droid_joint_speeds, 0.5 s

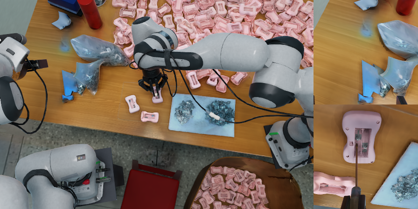R joints 61 44 -8 -77 29 97 42, 274 102 104, -51 -7 -85, 6 -100 5, 13. L joints 3 -65 7 -160 4 123 6, 345 531 388, 48 1 -88, 0 -100 -2, 90. Camera -94 159 1179, 28 -5 -96, -16 -99 0

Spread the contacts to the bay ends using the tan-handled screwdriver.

[-0.05, 0.00, 0.01, -0.01, 0.01, 0.03, 0.00, 1.00, 0.00, 0.00, 0.00, 0.00, 0.00, 0.00, 0.00, 0.00]
